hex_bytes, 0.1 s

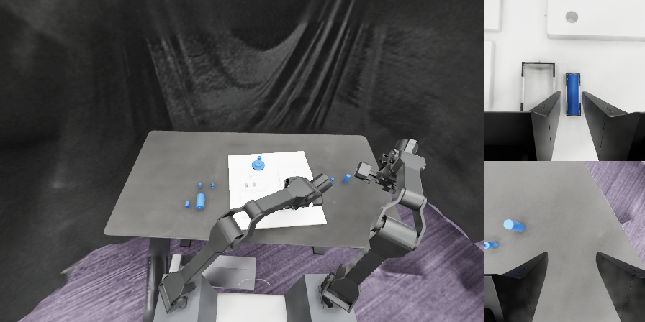R 509 724 447, 19 94 28, 84 0 -55, 50. L 193 793 416, 3 91 41, 100 -6 6, 22. Camera 844, -2 78 62, 100 2 0

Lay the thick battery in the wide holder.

8008008008008008006AC8007FF80C800800800613
